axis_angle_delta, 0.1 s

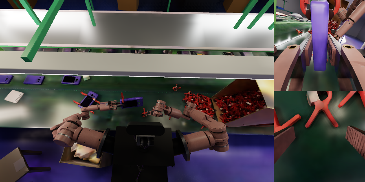R 286 -122 46, 31 -4 -95, -17 -99 -1, 80. L 329 176 165, 17 -99 0, -93 -16 32, 22. Camera -129 31 1253, 48 1 -88, 3 -100 0

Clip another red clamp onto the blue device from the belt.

right position: 0.1 -0.1 -0.4; rotation: -0.98 0.15 -0.12 0.3; gripper: 8.1
left position: 0.0 0.0 0.0; gripper: 0.0
